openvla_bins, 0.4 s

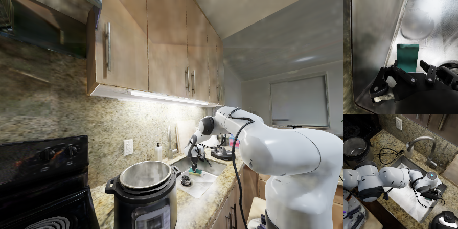R 242 565 1025, 11 98 15, -40 18 -90, 75. Camera 582, -3 -100 2

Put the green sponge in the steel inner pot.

131 136 133 128 128 128 254
